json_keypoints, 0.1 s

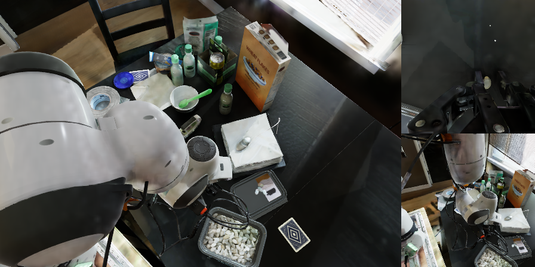R 400 -144 13, 0 0 -100, -3 100 0, 25. Camera 233 -298 901, 33 29 -90, 66 -75 -1
{"arm": {"points": [400.7, -144.2, 132.6, 401.0, -166.3, 12.5, 399.6, -121.1, 12.8]}}

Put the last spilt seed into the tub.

{"arm": {"points": [402.0, -144.8, 130.3, 402.3, -162.6, 10.3, 401.3, -126.1, 10.4]}}
